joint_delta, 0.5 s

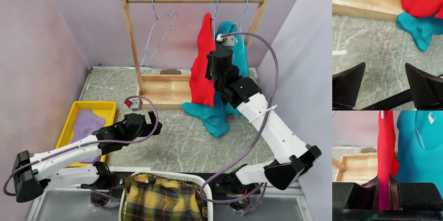R joints 32 78 89 -30 32 11, 371 -167 384, 96 -2 -27, -2 -100 -2, 12. L joints -55 55 39 -18 -26 -46, 215 85 171, 78 -36 -51, -13 -89 43, 86. Camera -185 -11 884, 56 4 -83, 3 -100 -2

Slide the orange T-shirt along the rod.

R498500497490502504539 L505486488540482542461
